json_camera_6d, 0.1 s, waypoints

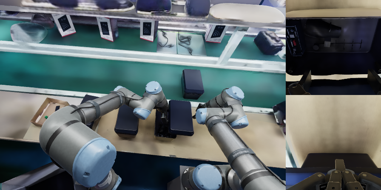R 330 142 962, -38 49 78, -11 81 -57, 0. L 159 136 982, 35 57 75, 10 -81 57, 88. Camera 1022, 2 -57 -82
{"right": {"position": [0.330, 0.142, 0.962], "rotation": [0.916, 0.309, 0.256, -0.114, 0.812, -0.572], "gripper": 0.000}, "left": {"position": [0.159, 0.136, 0.982], "rotation": [-0.932, 0.122, 0.341, 0.103, -0.814, 0.572], "gripper": 0.088}}

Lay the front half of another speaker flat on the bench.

{"right": {"position": [0.355, 0.146, 0.967], "rotation": [0.912, 0.310, 0.268, -0.109, 0.814, -0.571], "gripper": 0.000}, "left": {"position": [0.189, 0.137, 0.982], "rotation": [-0.930, 0.121, 0.347, 0.106, -0.816, 0.568], "gripper": 0.088}}
